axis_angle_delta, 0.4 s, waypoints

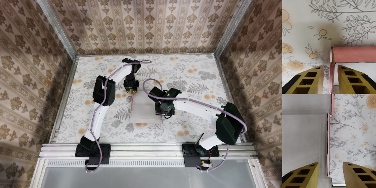R 193 -100 108, 17 2 -99, -4 -100 -3, 33. L 381 89 25, -21 -4 -98, -2 -100 4, 16. Camera -169 0 946, 50 3 -86, 0 -100 -3

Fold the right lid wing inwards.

right position: 2.9 0.1 -0.2; rotation: -0.43 -0.84 0.33 6.6; gripper: 3.4
left position: -0.9 0.3 -0.2; rotation: 0.11 0.96 -0.27 2.5; gripper: 1.6
